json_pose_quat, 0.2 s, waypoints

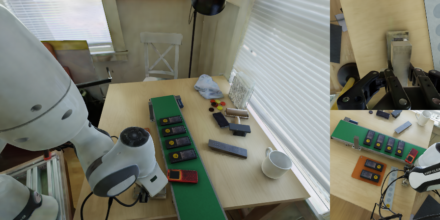R 364 -108 30, 0 0 -100, 55 83 1, 29. Camera 303 -359 679, 38 63 -68, 85 -53 -2
{"arm": {"position": [0.364, -0.108, 0.030], "rotation": [0.001, 0.288, 0.958, 0.003], "gripper": 0.029}}

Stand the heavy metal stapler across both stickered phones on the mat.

{"arm": {"position": [0.363, -0.108, 0.060], "rotation": [0.001, 0.291, 0.957, -0.001], "gripper": 0.015}}
